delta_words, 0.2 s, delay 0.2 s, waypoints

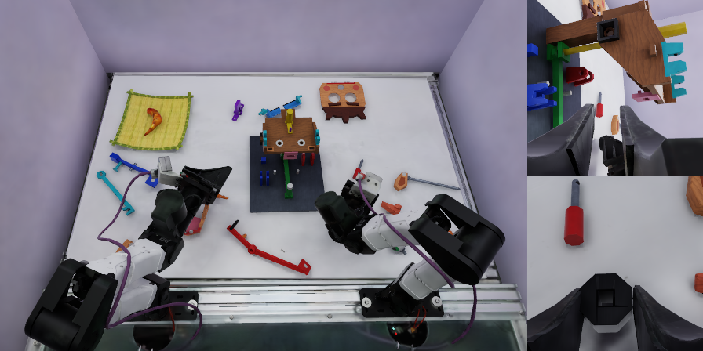R 277 913 454, 47 26 84, 87 0 -49, 32. L -90 792 454, 38 7 92, 29 -96 -5, 19. Camera 954, 1 87 49, 100 -1 0

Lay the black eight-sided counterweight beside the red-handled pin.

R left 1 down 2 away 1 tipaway 0 close 32 L right 0 tipaway 0 close 1
